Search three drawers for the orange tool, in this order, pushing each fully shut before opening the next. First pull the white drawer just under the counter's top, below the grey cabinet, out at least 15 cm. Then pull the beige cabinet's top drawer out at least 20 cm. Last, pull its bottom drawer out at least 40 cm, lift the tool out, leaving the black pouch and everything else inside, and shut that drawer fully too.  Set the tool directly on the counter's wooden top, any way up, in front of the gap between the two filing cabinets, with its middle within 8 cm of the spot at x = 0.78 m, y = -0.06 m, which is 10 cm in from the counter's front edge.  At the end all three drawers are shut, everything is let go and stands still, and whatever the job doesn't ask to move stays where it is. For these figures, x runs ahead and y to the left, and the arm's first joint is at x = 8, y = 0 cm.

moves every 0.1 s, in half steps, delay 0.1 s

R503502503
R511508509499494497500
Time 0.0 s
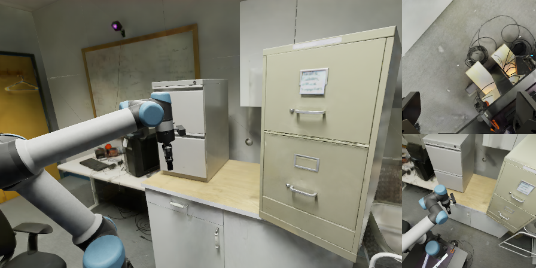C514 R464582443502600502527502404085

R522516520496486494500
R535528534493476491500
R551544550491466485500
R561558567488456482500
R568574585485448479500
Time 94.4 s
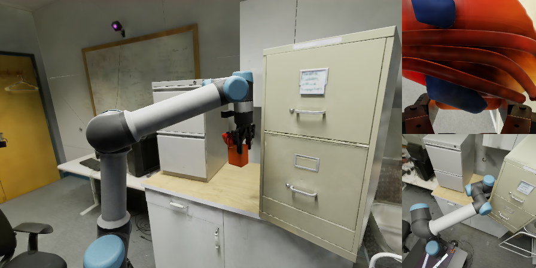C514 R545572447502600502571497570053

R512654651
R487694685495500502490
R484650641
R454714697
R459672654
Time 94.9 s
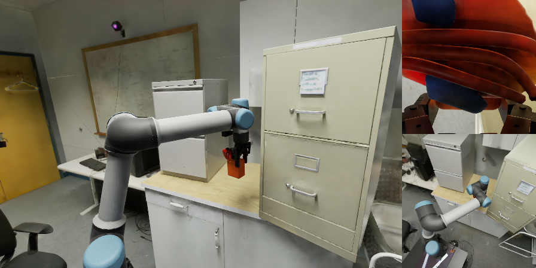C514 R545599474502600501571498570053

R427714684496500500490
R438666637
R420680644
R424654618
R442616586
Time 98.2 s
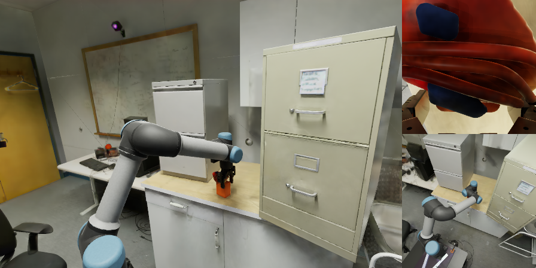C514 R533642506502600499571500570074

hold
hold
hold
hold
hold
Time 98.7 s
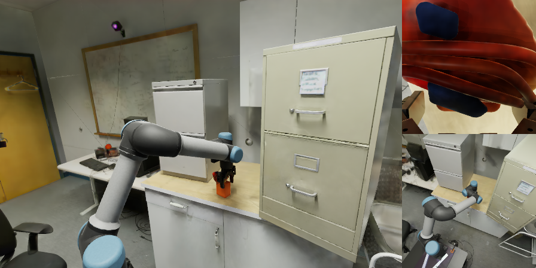C514 R533642506501600498571500570078

hold
hold
R500464500
R500430500
R500386500501500498507
R500352500501500498507
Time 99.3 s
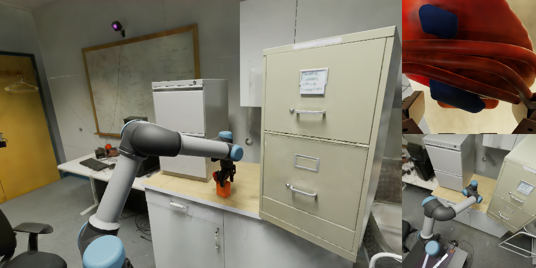C514 R533638506501600498571501570078

R485334485501500498507
R471326470501500498507
R471364470
R477406477
R485444485
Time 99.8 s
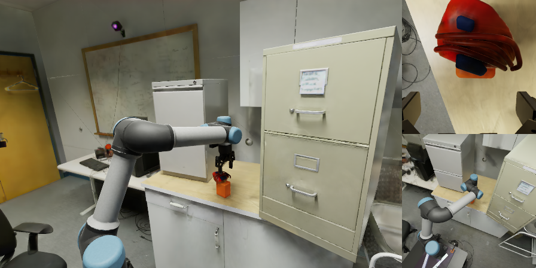C514 R530616503501600498571501570085

R492468492
R495480496
R499486497
R499490497
R501494498
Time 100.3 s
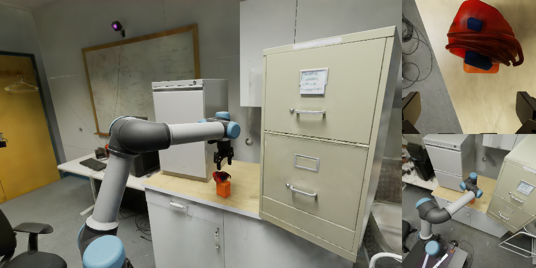C514 R529613503501600499571500570085

hold
hold
hold
hold
hold
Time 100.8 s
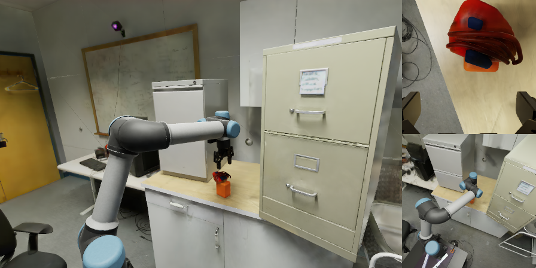C514 R529612502502600499571500570085

hold
hold
hold
hold
hold
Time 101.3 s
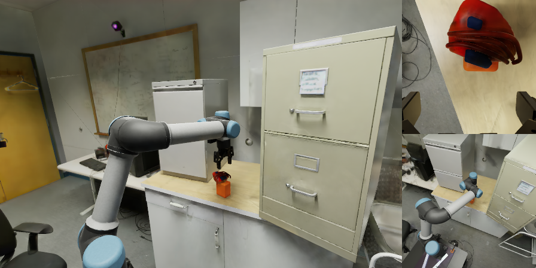C514 R529612502502600499571500570085

R500504500
R500504500
hold
hold
hold
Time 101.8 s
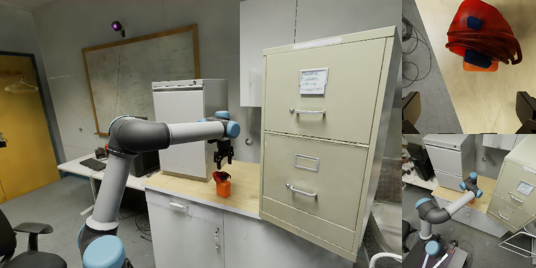C514 R529612502502600499571500570085

hold
hold
hold
hold
hold
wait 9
done
